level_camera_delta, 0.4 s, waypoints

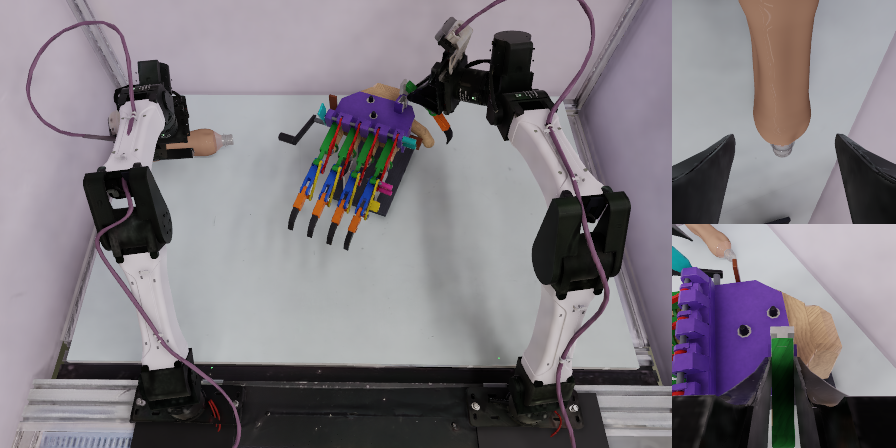R 143 689 699, -82 25 51, 53 -1 85, 16. L -357 861 745, -24 87 42, -13 -46 88, 81. Camera 958, -1 86 51, 100 1 0

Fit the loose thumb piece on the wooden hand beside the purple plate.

R501506501498501500484 L500500500500500500501
